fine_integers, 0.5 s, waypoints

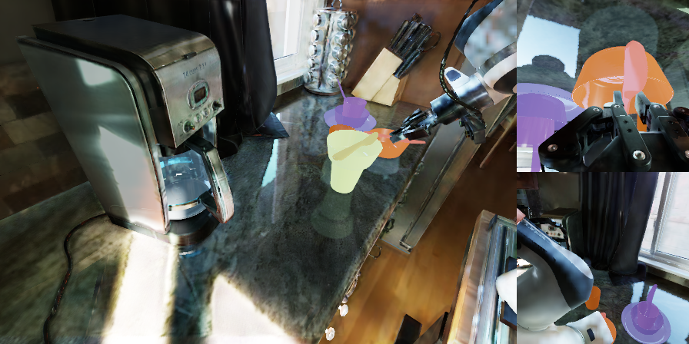R 383 -225 58, 63 22 -75, -34 94 -1, 17. Camera 256 535 420, 52 -60 -61, -75 -66 1
38334,-22533,5791,-4191,23812,1492,1733

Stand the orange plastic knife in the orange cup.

38570,-22650,5751,-4270,23837,1628,16
